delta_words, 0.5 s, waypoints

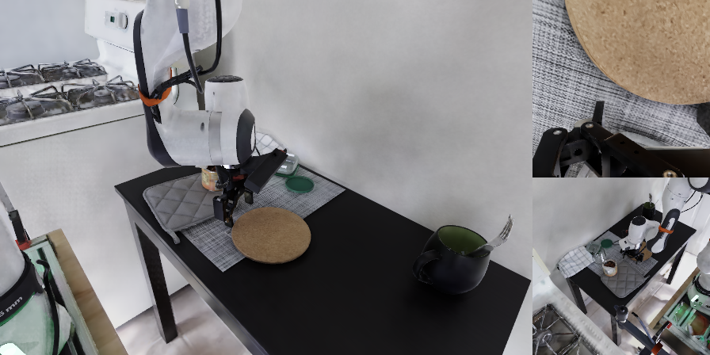R -54 491 607, 7 99 11, -48 13 -87, 88. Camera 499, 1 53 85, 100 -3 0

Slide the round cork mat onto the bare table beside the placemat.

R right 63 down 14 near 13 tipnear 6 cw 4 tipleft 5
